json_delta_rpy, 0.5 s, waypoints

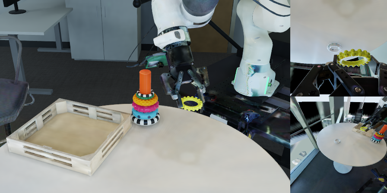R 569 95 189, 26 57 -78, -91 43 1, 65. Camera 1247 583 655, -63 -62 -47, -70 71 0

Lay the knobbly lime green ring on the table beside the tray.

{"arm": {"position": {"x": 30.6, "y": 66.6, "z": -100.1}, "rotation": {"roll": 0.8, "pitch": -1.0, "yaw": 7.9}, "grip": 0.29}}
